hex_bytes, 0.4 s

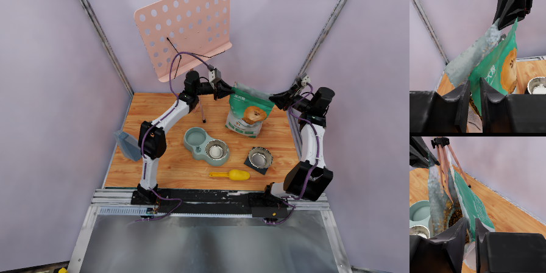R 312 588 563, -71 4 70, 70 4 71, 10. L 124 589 609, 99 -10 4, 6 18 -98, 14. Camera 941, -1 86 51, 100 1 0

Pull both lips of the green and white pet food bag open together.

8598F485183483295AFFF8158F07717B983F978FFF
